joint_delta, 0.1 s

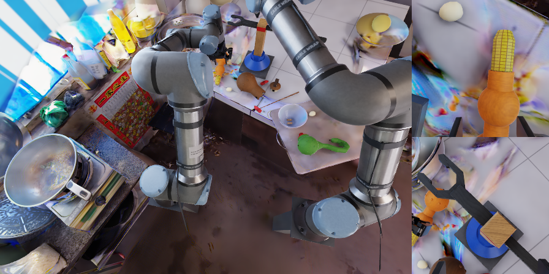R joints -58 -122 -53 -75 90 -2, 752 0 364, 29 19 -94, 54 -84 0, 88. L joints -87 -125 -83 -57 86 178, 717 199 90, 8 -7 -99, -8 99 -7, 56. Camera -108 3 973, 38 19 -91, 21 -97 -11

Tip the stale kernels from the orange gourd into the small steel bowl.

L496488516479517513499
